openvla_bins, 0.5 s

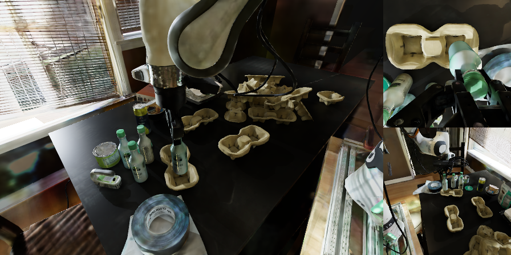R -45 30 534, 4 81 58, 27 55 -79, 25. Camera 540, -4 -81 -58

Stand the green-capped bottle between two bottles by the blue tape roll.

86 152 102 128 128 128 0
